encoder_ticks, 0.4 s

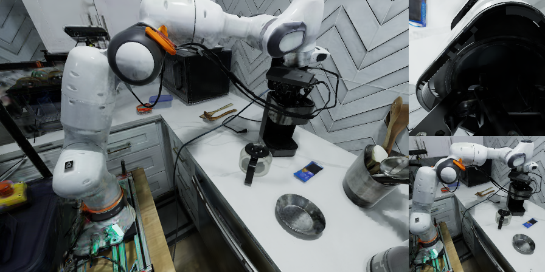R joints -4 23 -5 -75 10 112 -29, 741 -77 228, 23 7 -97, -30 95 0, 42. Camera 151 -486 519, 36 73 -57, 89 -46 -2
2002,2309,1989,1200,2159,3327,1716,42

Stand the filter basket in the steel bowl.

2004,2296,1991,1155,2163,3370,1711,42
